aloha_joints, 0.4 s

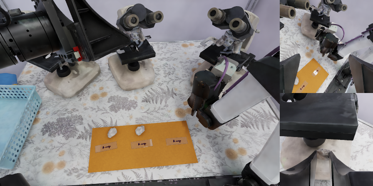R joints 23 105 25 70 68 11, 361 -319 100, 70 -71 -6, -71 -70 -4, 22. L joints -42 57 66 -15 13 -30, 217 42 398, 59 -80 -10, -67 -56 49, 87. Camera -47 -2 571, 61 -2 -79, -5 -100 -1
[-0.734, 0.987, 1.157, -0.268, 0.225, -0.520, 1.00, 0.399, 1.834, 0.442, 1.213, 1.191, 0.193, 0.26]

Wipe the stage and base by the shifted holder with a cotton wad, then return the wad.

[-0.734, 0.987, 1.157, -0.268, 0.225, -0.520, 1.00, 0.445, 1.657, 0.381, 0.961, 1.088, 0.165, 0.00]
